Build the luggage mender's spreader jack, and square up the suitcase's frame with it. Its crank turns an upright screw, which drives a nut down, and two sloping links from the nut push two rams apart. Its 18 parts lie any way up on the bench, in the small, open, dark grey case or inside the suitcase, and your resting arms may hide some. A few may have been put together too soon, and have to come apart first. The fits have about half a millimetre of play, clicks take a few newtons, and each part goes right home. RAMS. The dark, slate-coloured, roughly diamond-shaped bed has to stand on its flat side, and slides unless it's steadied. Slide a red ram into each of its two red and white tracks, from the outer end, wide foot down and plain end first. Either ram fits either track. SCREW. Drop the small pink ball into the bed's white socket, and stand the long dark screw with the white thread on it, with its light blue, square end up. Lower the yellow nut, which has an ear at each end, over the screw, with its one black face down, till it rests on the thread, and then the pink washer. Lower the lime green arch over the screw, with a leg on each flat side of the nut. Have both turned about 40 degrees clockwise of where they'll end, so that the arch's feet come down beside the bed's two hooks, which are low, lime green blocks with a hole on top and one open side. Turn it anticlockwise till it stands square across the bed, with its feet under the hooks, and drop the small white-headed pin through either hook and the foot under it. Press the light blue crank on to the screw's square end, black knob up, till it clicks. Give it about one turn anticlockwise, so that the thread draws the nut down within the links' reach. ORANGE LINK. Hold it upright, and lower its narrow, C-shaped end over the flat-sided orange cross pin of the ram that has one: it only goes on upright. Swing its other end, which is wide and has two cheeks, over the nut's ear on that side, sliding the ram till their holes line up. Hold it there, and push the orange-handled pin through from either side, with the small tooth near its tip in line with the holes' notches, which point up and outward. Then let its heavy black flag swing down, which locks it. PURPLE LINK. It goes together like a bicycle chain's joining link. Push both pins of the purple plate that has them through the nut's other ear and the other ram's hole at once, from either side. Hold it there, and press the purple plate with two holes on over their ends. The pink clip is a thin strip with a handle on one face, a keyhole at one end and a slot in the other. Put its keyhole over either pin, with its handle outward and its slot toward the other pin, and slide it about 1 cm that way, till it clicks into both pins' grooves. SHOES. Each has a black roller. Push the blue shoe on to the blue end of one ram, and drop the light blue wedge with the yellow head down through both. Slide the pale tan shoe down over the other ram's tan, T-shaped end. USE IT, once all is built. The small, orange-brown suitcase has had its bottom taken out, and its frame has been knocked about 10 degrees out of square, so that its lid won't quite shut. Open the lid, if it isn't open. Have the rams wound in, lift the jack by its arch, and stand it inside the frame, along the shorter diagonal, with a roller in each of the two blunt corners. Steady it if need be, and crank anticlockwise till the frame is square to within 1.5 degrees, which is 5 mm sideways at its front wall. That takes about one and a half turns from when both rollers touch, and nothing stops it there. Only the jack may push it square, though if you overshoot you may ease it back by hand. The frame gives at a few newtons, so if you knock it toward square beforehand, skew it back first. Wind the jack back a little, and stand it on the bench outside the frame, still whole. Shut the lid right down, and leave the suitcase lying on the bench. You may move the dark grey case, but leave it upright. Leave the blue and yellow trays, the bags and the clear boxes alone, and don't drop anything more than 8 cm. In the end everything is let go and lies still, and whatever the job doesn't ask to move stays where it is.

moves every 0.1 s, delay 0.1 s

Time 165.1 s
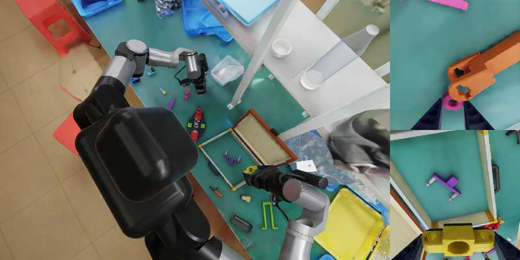C576 R558709261474594522410484460072e555638183 L515756373521598499508500600023e440658362

R456515572500496502490e514528558
R449512573500494500490e510522565
R444509571500493498490e505516570
R439506567499492496490e499509573
